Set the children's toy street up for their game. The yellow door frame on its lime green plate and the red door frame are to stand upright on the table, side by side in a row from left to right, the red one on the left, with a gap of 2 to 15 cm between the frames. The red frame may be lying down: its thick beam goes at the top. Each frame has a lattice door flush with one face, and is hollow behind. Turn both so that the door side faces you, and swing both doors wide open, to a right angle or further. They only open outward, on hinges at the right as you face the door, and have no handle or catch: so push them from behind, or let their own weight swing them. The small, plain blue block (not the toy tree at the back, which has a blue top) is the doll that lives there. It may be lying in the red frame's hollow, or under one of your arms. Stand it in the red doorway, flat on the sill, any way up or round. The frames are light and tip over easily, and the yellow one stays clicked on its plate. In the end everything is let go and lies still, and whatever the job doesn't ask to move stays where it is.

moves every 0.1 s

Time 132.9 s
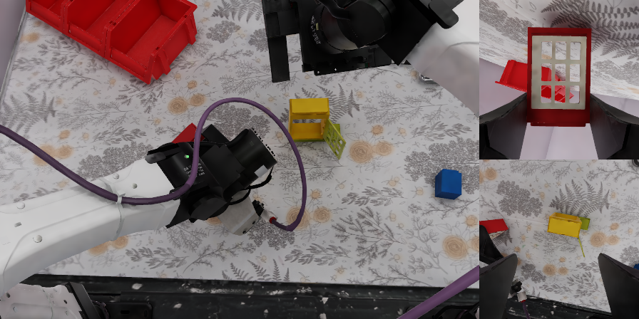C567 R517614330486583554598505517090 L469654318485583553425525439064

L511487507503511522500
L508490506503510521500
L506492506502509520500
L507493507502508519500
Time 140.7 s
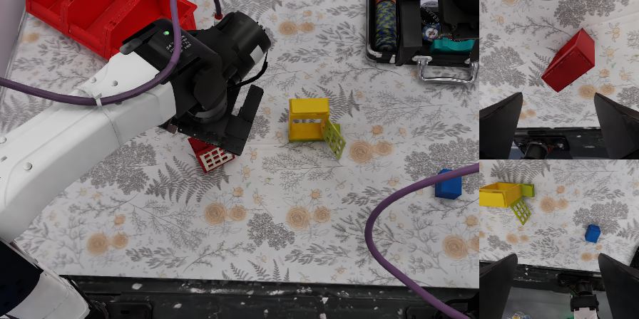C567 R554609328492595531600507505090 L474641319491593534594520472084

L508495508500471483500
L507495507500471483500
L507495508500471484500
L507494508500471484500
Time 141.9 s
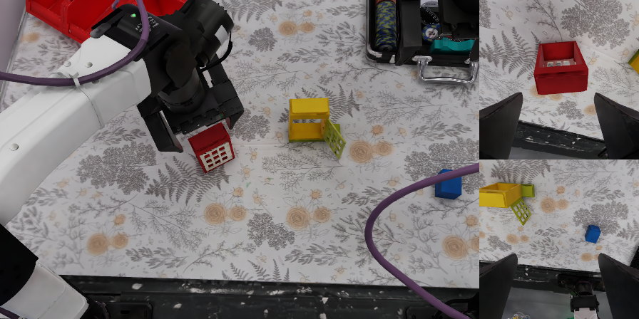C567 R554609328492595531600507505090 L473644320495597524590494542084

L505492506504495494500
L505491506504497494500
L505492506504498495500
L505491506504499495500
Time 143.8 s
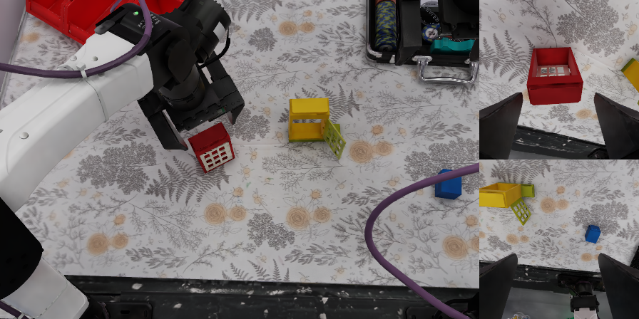C567 R554609328492595531600507505090 L474647323497597522588492547084

L499522499494501504500
L499521499494501504500
L498523499493501505500
L498524499493501505500
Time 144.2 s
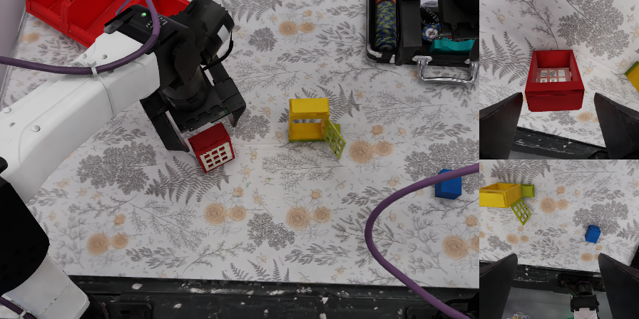C567 R554609328492595531600507505090 L474650323496598520588494547084

L498521499494501504495
L498518499495501504495
L498514499496501503494
L498514499496501503494
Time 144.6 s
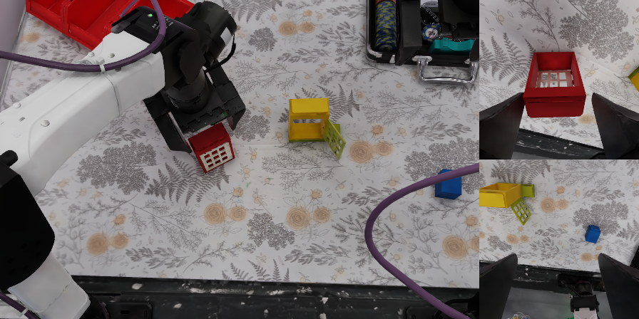C567 R554609328492595531600507505090 L474651323495598519588496547077

L498514499496501503494
L498514498496501503494
L497514498496501503500
L497512498496501503500
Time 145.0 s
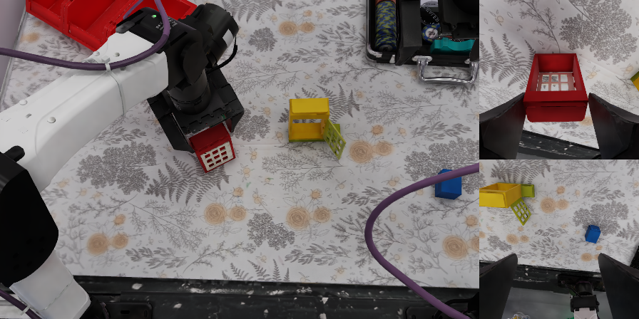C567 R554609328492595531600507505090 L474653323494598517588498547070

L498508498497501502500
L498503498
L499500499
L499499499
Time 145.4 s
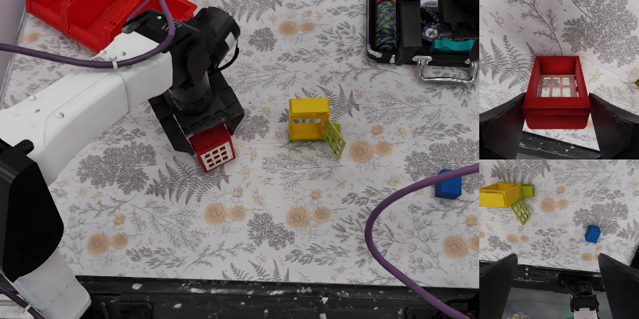C567 R554609328492595531600507505090 L474655323493599515588499547070

L499499499
hold
hold
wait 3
L499499499500500500495
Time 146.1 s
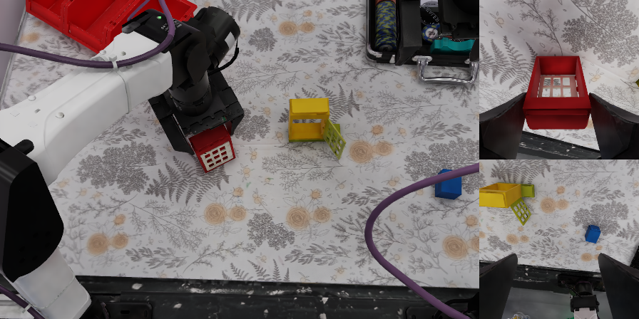C567 R554609328492595531600507505090 L474655323493599515588499547070

L500499500500500500495
L500499500500500500494
L500499500500500500494
L500499500501500500494
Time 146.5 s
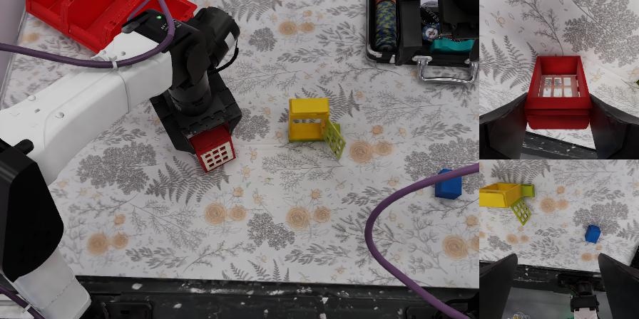C567 R554609328492595531600507505090 L474655323492599515588500547064

L501499501501500500494
L501499501501500500495
L500499500500500500495
L500496500501500500507
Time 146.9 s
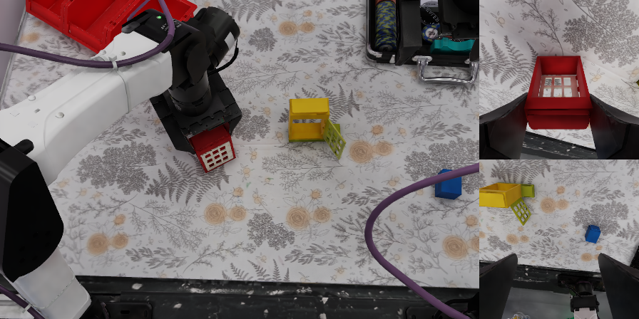C567 R554609328492595531600507505090 L474655323492599515588500547064

L500494500502500499500
L501486501504500498500
L501478501506500496500
L501474501507500496500
L501470501509500495500
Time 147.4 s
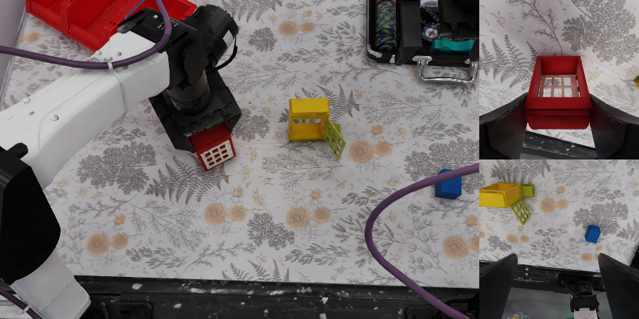C567 R554609328492595531600507505090 L474653323494598517588498547064

L501475501507500496500
L501482501506500497500
L500488501504500498500
L500490501503500498500
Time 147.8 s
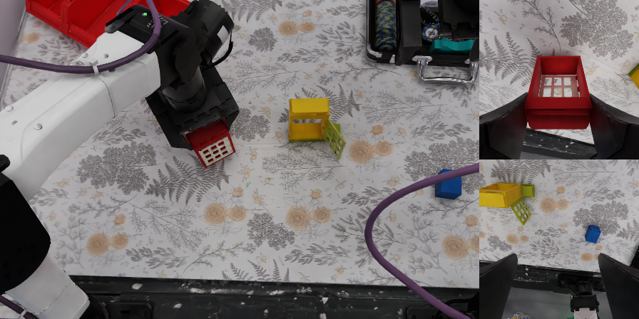C567 R554609328492595531600507505090 L474650323495598520588495547064

L500490501503500498500
L501490501503500498500
L501491501503500498500
L501493501
L500496501
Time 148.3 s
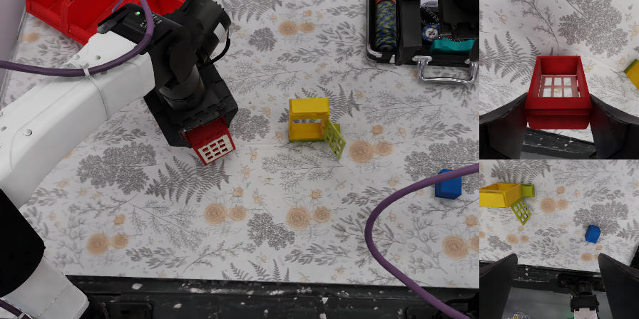C567 R554609328492595531600507505090 L474647323497598522588493546064

hold
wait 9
L501501501501501503500
L502499502502503506500
L502497504505506513500
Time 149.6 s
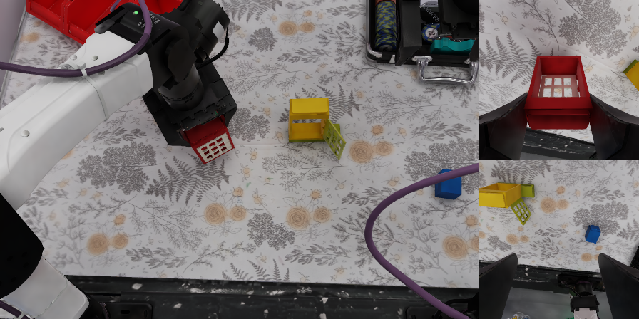C567 R554609328492595531600507505090 L473647323496597522588492546064

L502495507507508520500
L503494507509510525500
L500496507508510529500
L495496506508510531500
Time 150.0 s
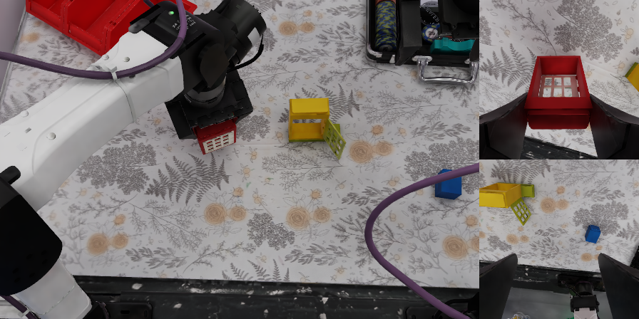C567 R554609328492595531600507505090 L477644325482593533593505536064

L493494507509510532500
L492493508510510532500
L492491508510510532500
L492490509511510532500
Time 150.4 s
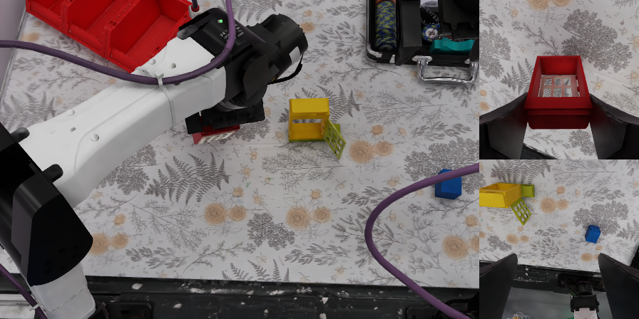C567 R554609328492595531600507505090 L478643327466583544593524527064

L492489509511510533500
L493489509511510533500
L494489509512511533500
L495489510511511532500
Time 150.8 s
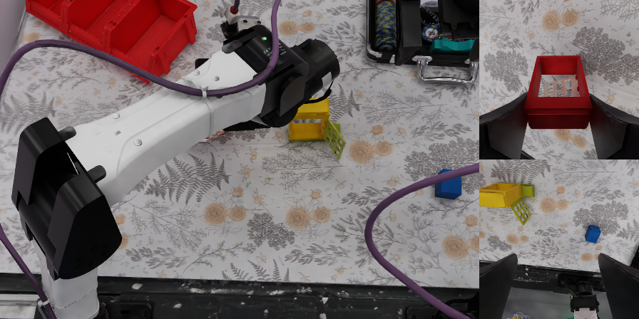C567 R554609328492595531600507505090 L479642329453568556588544521064

L495489510511511531500
L497491510506509522500
L498492511502508512500
L500494510496506500500
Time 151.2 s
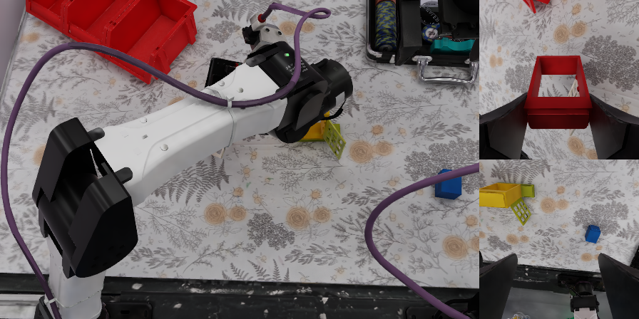C567 R554609328492595531600507505090 L478642330448558562581557515064

L503496510492504491500
L505498509488503484500
L507497508486502479500
L511496507486502475500
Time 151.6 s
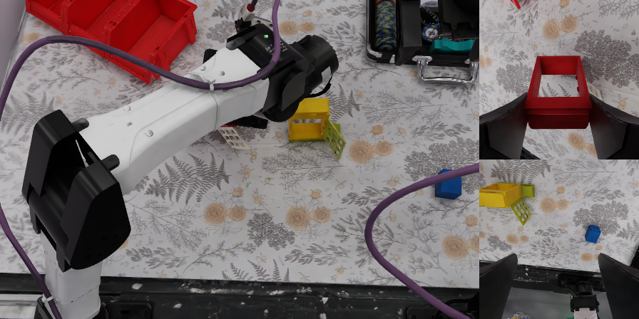C567 R554609328492595531600507505090 L478645333455572553587549507064

L514497505485503474500
L516500503485503473500
L516502503485504473500
L517502503485503473500
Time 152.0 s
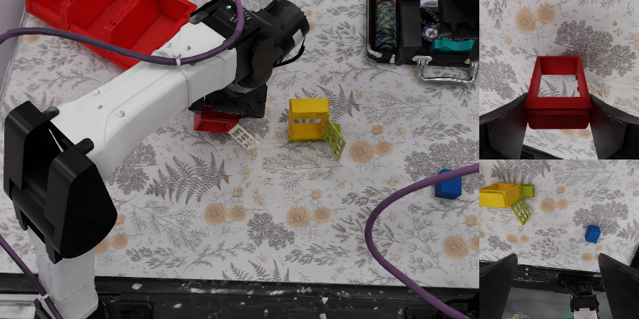C567 R554609328492595531600507505090 L479648334472588539596529501064

L518501504485503472500
L519502504486503474500
L519504504487503476500
L517504502490503483500
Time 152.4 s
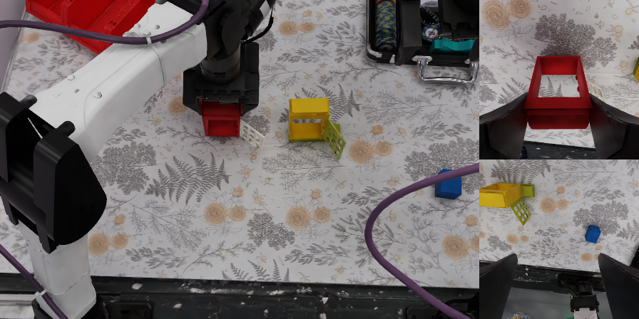C567 R554609328492595531600507505090 L480649335493597525600508499064

L516508501493503489500
L514511501494503494500
L510514501495502497500
L509515502495502498500
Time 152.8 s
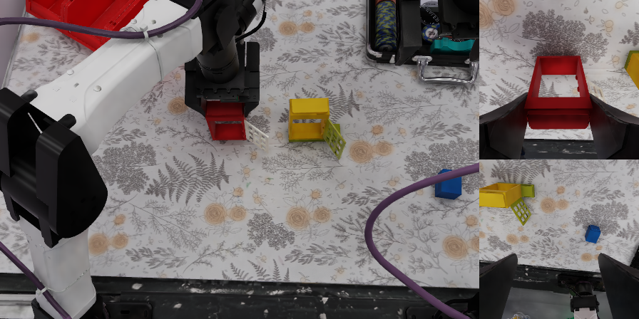C567 R554609328492595531600507505090 L482651335499598519600501497064

L507514502496501499500
L507512503497501499500
L506511503
L506508503
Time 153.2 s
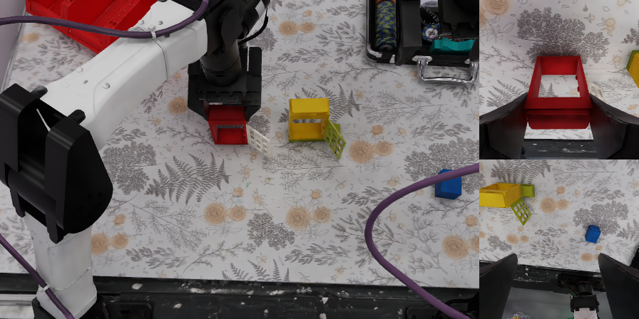C567 R554609328492595531600507505090 L483654334499599516600501497064

L506507504
L505506503
L505506503
L505506502
L505506502
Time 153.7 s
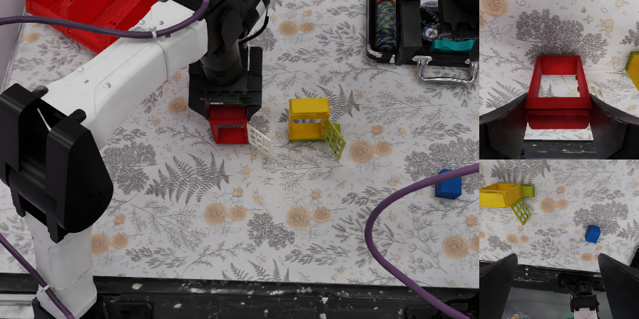C567 R554609328492595531600507505090 L483654335500599516600501497064

L504506502
L503503502
L502502502
L501502501
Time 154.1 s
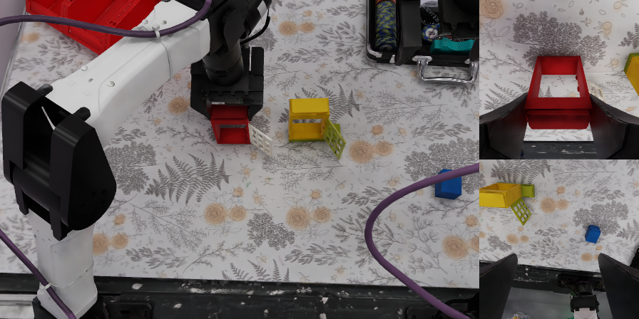C567 R554609328492595531600507505090 L484655335500599516600501496064

L501502501
hold
hold
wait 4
L500501500499500501527
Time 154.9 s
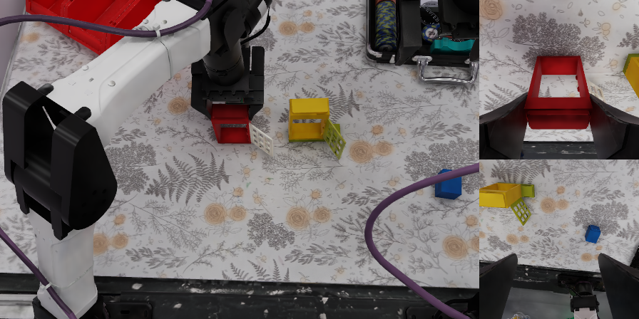C567 R554609328492595531600507505090 L484655335500599516600500496067

L500501500499500501527
L500500499499500501521
L499494499
L499491499
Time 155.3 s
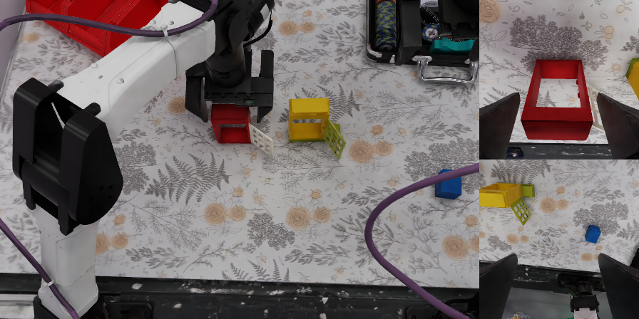C567 R554609328492595531600507505090 L484657336499599514600501496090

L499491499
L498492498
R503507497499501500495 L498490497502499499500
R506513494497502500495 L498487497
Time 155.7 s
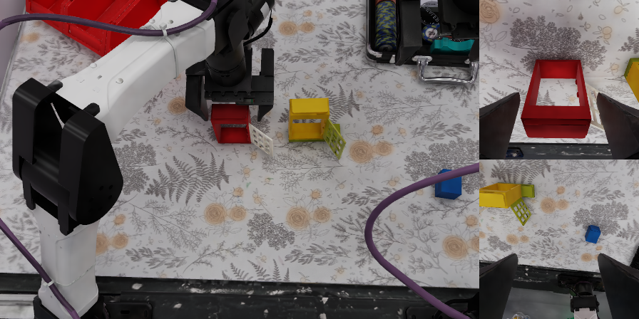C567 R554610328492595531600506505088 L484657336499599515600501496090

R511526489495503500494 L498480497504500498500
R516531484494505500494 L498473496506500497500
R517527485496505501494 L498472496506500496500
R519525486497506501494 L498469495507500496500
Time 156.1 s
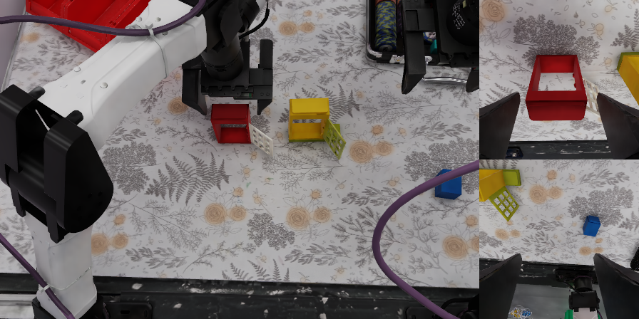C567 R558620323495598521600505501080 L484650336503598520600498496090

R518528487497506501494 L498470494506500496500
R517531486496505501494 L498473493506500497500
R518534485495505500494 L497478493504500497500
R518534485495505501494 L498482493504500498500
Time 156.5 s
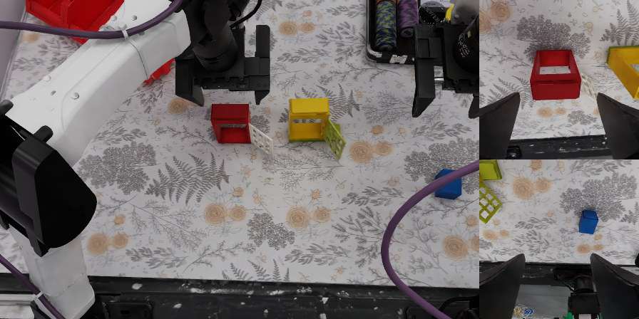C567 R563631318496599514600505495072 L484642336507596526600494496090

R518533485495505501494 L498486493503500498500
R519533484495505500494 L499486494503500498500
R519534484495505500494 L499485493503500498500
R518533484495504500494 L499484493503501498500
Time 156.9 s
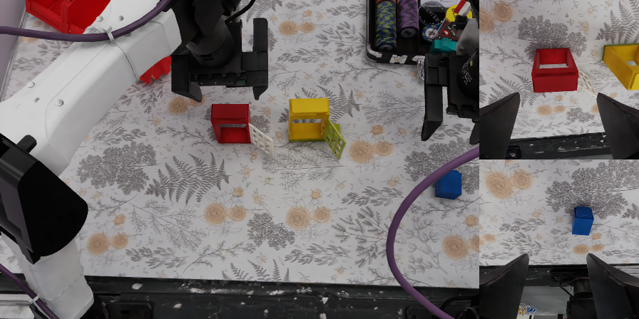C567 R568642313497600506599504488064 L484638336509595529600492496090

R517531484495503500494 L499478493505501497500
R515526487496502500494 L500474494506501496500
R513523488497502500494 L501472494507501496500
R511519489497502500494 L501474495506501496500
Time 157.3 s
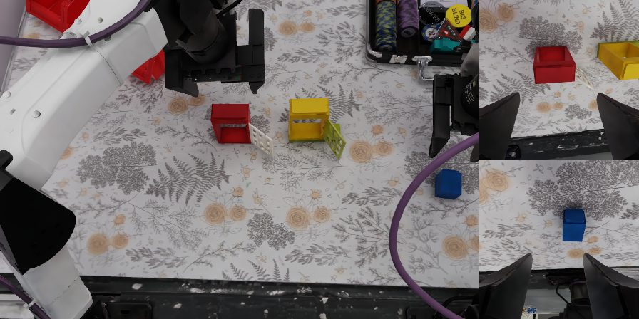C567 R572650310497600502599503485055 L484632335512593534599489495090

R510517489497501500494 L502478496506501496500
R508512490497501500495 L503483497505501497500
R507511490497500500500 L503484497505501497500
R507511489496500500500 L503485497504501497500
